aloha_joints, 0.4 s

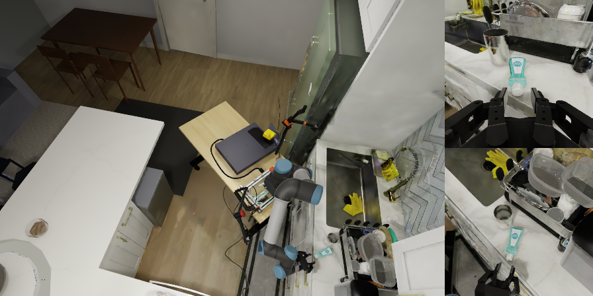R joints -236 -47 83 -75 -45 -150, 553 -271 68, 28 85 -44, 95 -32 0, 36. Camera 380 -864 1732, -43 34 -84, 61 79 0
[-4.123, -0.822, 1.455, -1.309, -0.783, -2.623, 0.42]

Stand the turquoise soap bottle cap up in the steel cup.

[-4.064, -0.805, 1.567, -1.476, -0.739, -2.569, 0.42]
